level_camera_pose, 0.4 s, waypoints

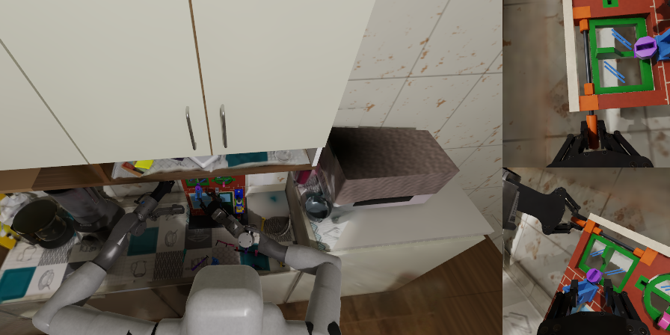R -183 941 607, -72 -20 66, 67 -42 60, 34. L -310 879 674, 44 -2 90, -1 100 2, 13. Camera 1231, 2 77 63, 100 -2 0
R454735402428480566567458560034 L422720418544498590499600502013

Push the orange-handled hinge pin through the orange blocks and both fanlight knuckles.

L424720418545511589501599487000
